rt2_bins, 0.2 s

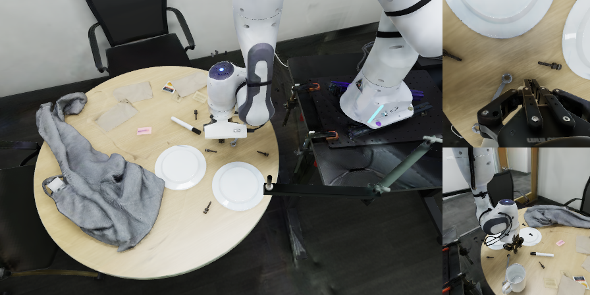R 449 -64 34, 0 0 -100, 99 -12 0, 12. Camera 546 524 925, -9 -53 -85, -99 16 0

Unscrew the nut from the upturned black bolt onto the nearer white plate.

0 114 130 137 128 127 130 255
